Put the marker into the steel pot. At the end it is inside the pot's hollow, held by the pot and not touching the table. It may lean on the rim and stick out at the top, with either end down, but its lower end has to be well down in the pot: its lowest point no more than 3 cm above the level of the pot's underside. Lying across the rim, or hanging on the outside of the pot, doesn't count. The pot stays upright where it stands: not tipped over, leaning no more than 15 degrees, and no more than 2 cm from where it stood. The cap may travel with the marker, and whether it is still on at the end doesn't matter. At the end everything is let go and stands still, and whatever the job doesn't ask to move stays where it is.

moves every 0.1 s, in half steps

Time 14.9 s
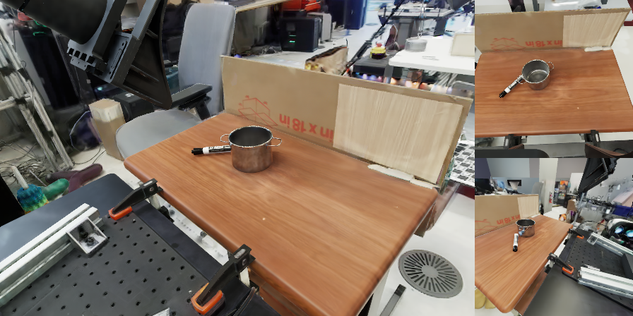C533 R468535342555567550566502425074

R493516524501504497472
R489532546502510495472
R476556559501516497486
R472586552495524504507
R475596549491530505500
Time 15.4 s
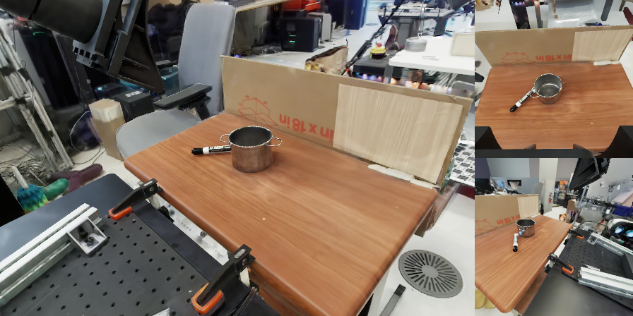C533 R465535356561558554565502424045

R479596548492536503500
R478596546492538501500
R479592543493540498500
R481590543495540498500
R481590541494542496500
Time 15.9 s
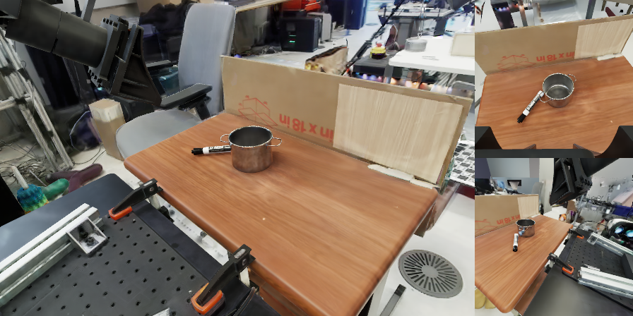C533 R459546371570556544552501415045

R481588541495542493500
R489566523496532495500
R494548530501532491500
R492538543504534488500
R482548562504534488500
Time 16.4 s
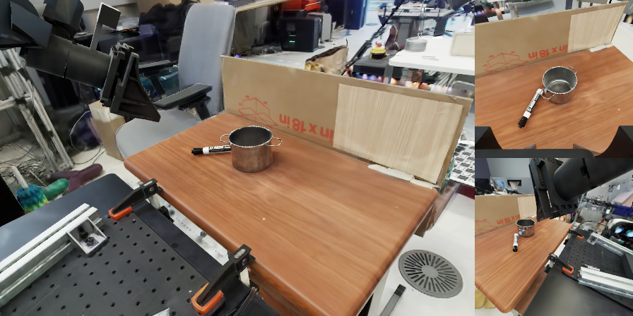C533 R455557380579553530537498407045

R480562562504534488500
R484562557504536486500
R487560558505536485500
R487558560507534485500
R490562561509532484500
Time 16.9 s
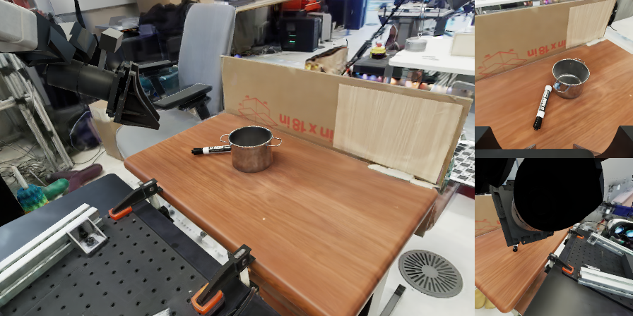C533 R451567394587547515519495402045

R494560555510528486500
R497550539509522488500
R506546528507518489500
R511542519505514490500
R512546517502512493500
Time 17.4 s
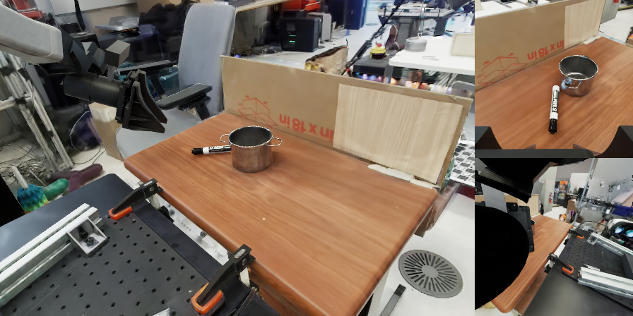C533 R452574403591541507507500400045

R511550507496510495500
R512550504496508495500
R511546500496508495500
R509542501494506496500
R509540501494506496500
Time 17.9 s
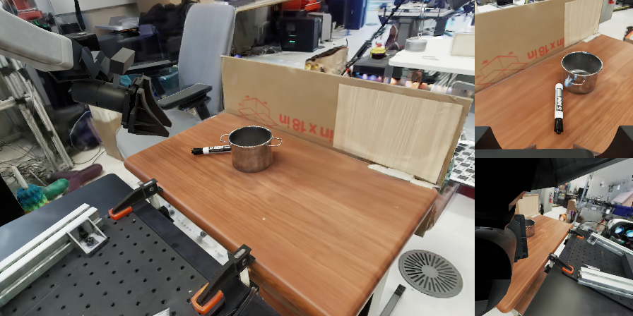C533 R453578406592540505504502400045

R510542499494506496500
R509542495492506496500
R507540491492506496500
R507536491493504498500
R505532490493504498500
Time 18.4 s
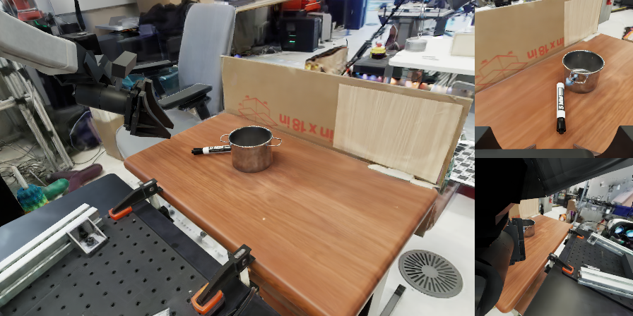C533 R453579407592539503503502400045

R505530490493502498500
R505530490493502498500
R507532489491502499500
R504530488491502499500
R505524490494502500500
R504510492
